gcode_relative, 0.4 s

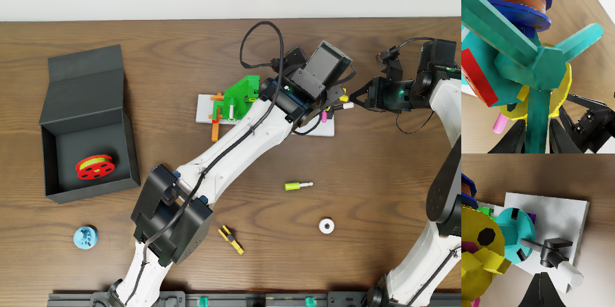R 457 -232 111, 33 62 -71, 14 -77 -62, 0. L 427 -139 194, 50 -40 -77, 35 -72 60, 16. Camera 42 40 915, 33 2 -94, 0 -100 -2

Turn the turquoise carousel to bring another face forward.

T1 G91 G1 X0.4 Y0.2 Z-0.3
T2 G91 G1 X13.7 Y-4.7 Z-0.6 A-6.0 B6.0 C10.7 S15.2
